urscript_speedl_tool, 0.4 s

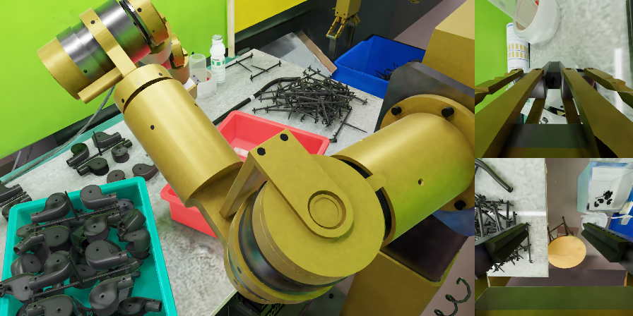R 336 588 1156, 0 100 -2, 64 1 77, 91. L -154 641 935, -9 78 62, 65 52 -55, 0. Camera 670, 0 67 74, 100 -1 0

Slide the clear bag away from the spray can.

speedl(in_tool([0.000, 0.000, 0.000, 0.00, 0.00, 0.00]), a=5) # right
rq_move(0) # right
speedl(in_tool([-0.025, 0.025, -0.027, 0.00, 0.00, 0.00]), a=5) # left
rq_move(255) # left
